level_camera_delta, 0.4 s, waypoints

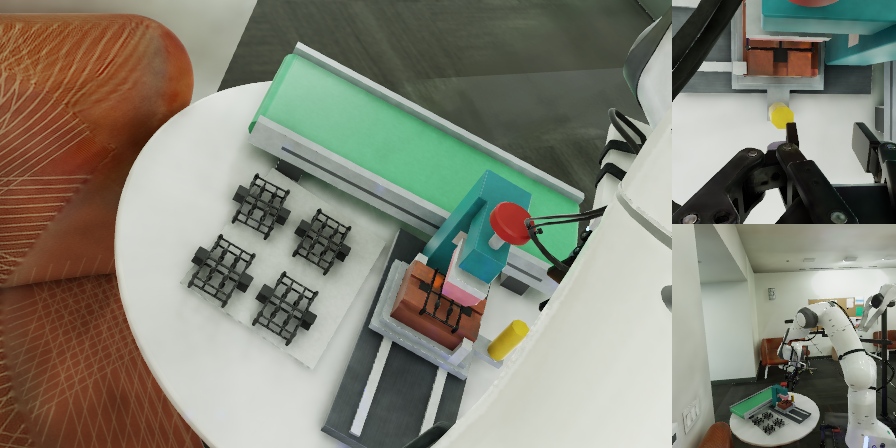R 498 581 549, -18 97 16, 30 -10 95, 44. Camera 702, 30 69 66, 92 -40 0

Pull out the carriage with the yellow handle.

R503500505501502501499
